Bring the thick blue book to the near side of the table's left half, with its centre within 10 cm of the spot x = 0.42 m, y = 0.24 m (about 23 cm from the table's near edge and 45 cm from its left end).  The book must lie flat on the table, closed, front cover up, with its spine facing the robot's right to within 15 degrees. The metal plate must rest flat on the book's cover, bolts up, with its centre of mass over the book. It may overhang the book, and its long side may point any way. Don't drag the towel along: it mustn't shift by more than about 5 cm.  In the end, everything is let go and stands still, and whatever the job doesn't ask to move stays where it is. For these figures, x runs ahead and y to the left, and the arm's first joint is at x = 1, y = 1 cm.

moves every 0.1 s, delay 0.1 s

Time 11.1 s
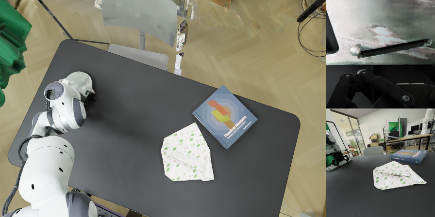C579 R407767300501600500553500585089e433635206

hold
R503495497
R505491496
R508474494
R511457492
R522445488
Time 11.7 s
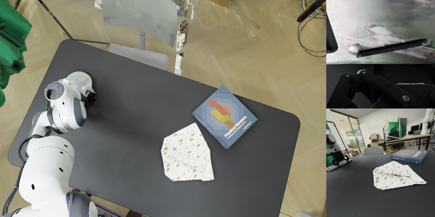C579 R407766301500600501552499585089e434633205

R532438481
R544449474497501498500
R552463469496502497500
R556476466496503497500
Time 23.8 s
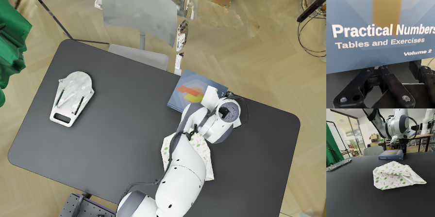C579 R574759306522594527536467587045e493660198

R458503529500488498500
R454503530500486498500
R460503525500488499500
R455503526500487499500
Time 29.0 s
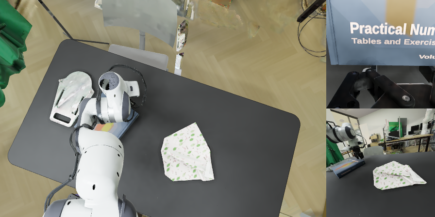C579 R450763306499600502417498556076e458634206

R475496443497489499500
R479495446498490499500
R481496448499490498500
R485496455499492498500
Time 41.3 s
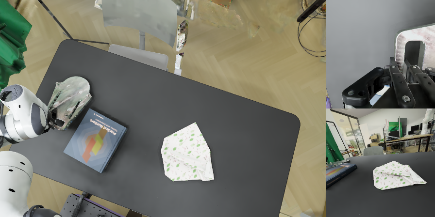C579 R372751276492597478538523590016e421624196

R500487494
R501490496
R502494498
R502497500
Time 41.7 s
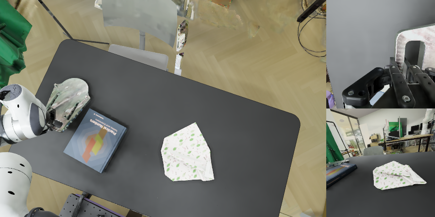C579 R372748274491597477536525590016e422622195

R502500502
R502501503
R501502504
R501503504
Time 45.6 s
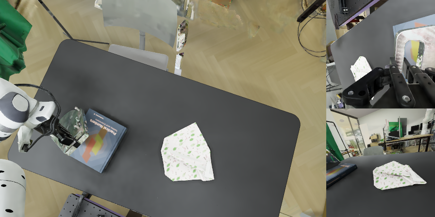C579 R418716255553571454444570545016e429613190

R543500500502486500490
R542505494504490503490
R541509489507493506490
R539514487509494509490
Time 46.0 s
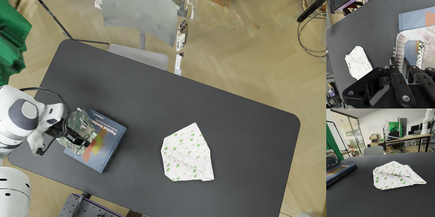C579 R426719255554575461438567542016e433609186

R537517485511496512490
R534520484512497514490
R531522483512498516490
R529523483512498516490
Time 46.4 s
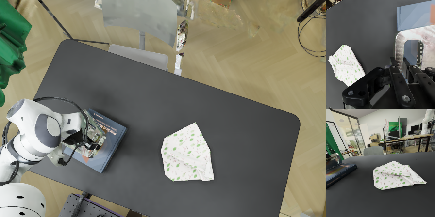C579 R434728251541587472427550547016e439601177

R529524483512498516490
R528525484511498515490
R527525485510498514490
R526524487509498513490
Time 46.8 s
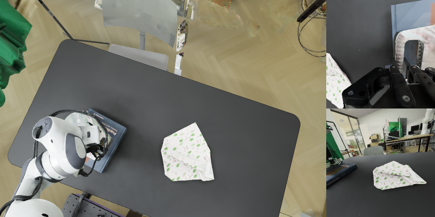C579 R438738248523596484420529553016e444597171

R524524488509498512490
R522523491508498510490
R520521493507498509490
R517514495504498506490
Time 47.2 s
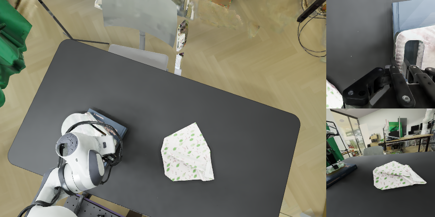C579 R442746245511599493417513555015e447596170

R513512498503498505490
R510512501503498504490
R507510503503498504490
R506511504503498504490
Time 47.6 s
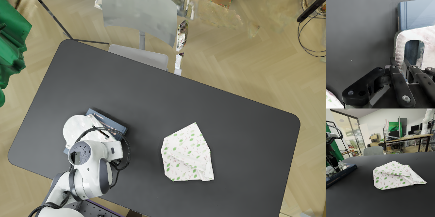C579 R444748243506600496417507555015e449596170

R506512505502497504490
R505512506502497503490
R504513507502497503490
R503514507502498504490
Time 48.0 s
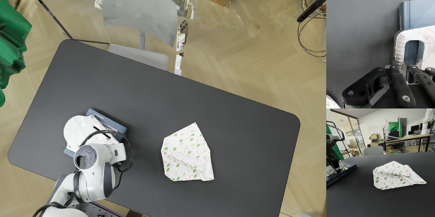C579 R445750243503600498417503555015e450596170

R503513507502498504490
R502511507501498503490
R502509506
R501508506
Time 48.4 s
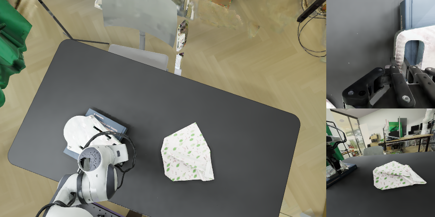C579 R446752243501600500416501555015e451597171

R501508506
R501508506
R501508506
R501507505
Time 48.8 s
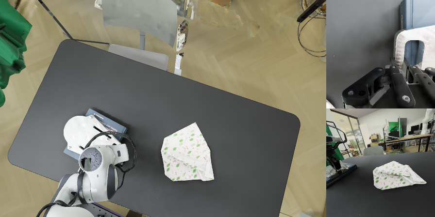C579 R446752243500600500416500554015e451597172

R500506505
R499504505
R499504504
R499504504
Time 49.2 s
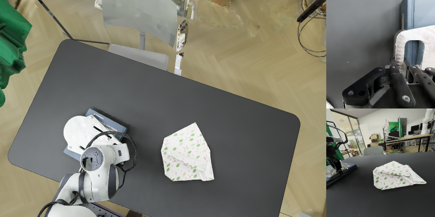C579 R446752243500600500416500554015e452597172

R499503504500500500516
R499502504500500500516
R499499503500500500516
R498496502499500500508
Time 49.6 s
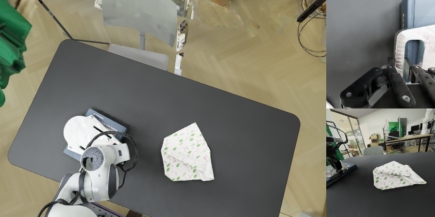C579 R447753243500600500416500554031e452597172

R496487500
R495479497
R494464497496500500510
R496450497495499499510
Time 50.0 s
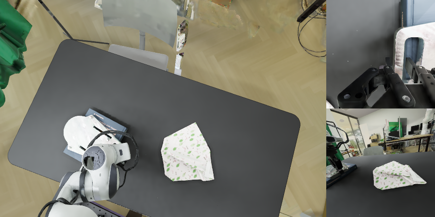C579 R446751244498600499416499554034e452596170

R497434505494499499540
R498424512494499498540
R497441509496499498540
R497461504498500498536
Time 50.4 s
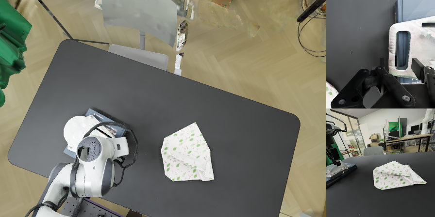C579 R447736247499600495416502554057e449593163

R496482497498500499527
R496494493498500500519
R496496494498500500510
R496496495
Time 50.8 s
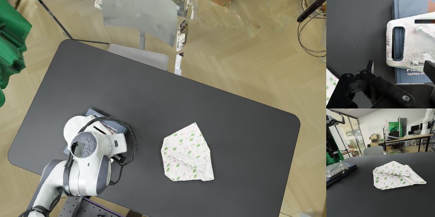C579 R447730248499600494416503553088e447591159

R496496496
R497496497
R498495499
R499496499
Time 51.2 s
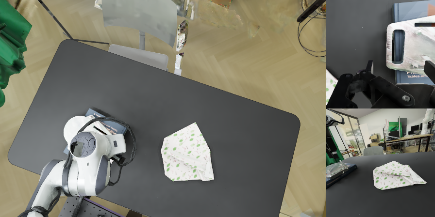C579 R446730247499600493415503553089e447591159

R499497500
hold
hold
hold
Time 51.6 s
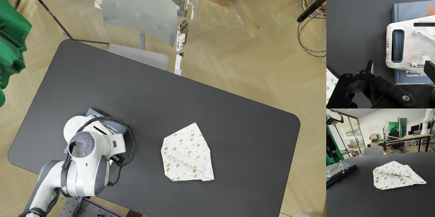C579 R446729247500600493415503553089e447591158

hold
hold
hold
hold
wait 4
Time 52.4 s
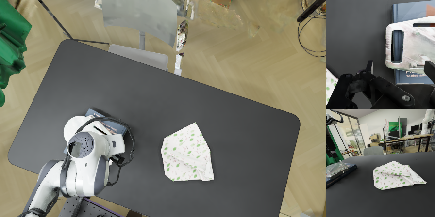C579 R445729247500600493415503553089e447591158

hold
hold
hold
hold
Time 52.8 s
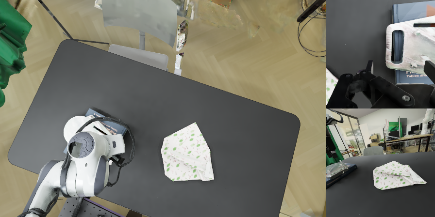C579 R446729247500600493416503554089e447591158

hold
hold
hold
hold
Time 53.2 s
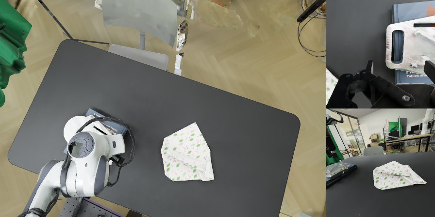C579 R446729247500600493416503554089e447591158

hold
hold
hold
hold
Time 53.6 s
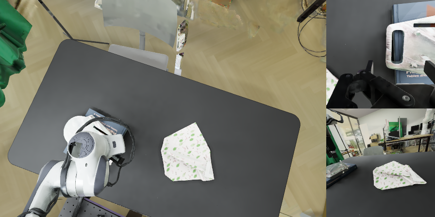C579 R446729247500600493416503554089e447591158

done
